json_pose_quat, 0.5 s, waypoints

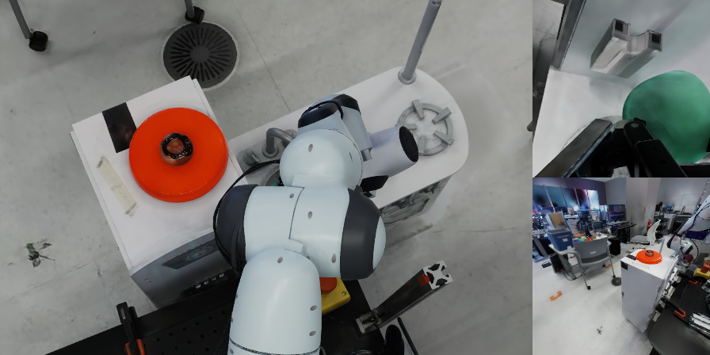R 497 -220 -228, 17 65 -74, 90 20 38, 40. Camera 64 -32 1308, 30 -11 -95, -34 -94 0
{"arm": {"position": [0.497, -0.220, -0.228], "rotation": [0.123, -0.537, -0.764, -0.336], "gripper": 0.040}}

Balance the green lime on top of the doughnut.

{"arm": {"position": [0.496, -0.220, -0.230], "rotation": [0.123, -0.534, -0.766, -0.336], "gripper": 0.000}}
